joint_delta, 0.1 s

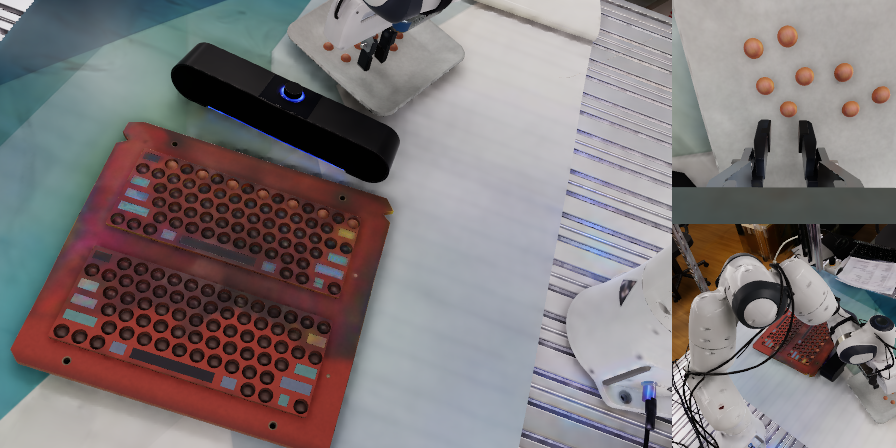R joints -17 22 -14 -134 12 154 35, 428 -275 32, -1 2 -100, -52 -86 -1, 24. Camera 385 415 733, 1 -50 -87, -93 -31 18

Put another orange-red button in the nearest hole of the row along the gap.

R494521504519506512492499
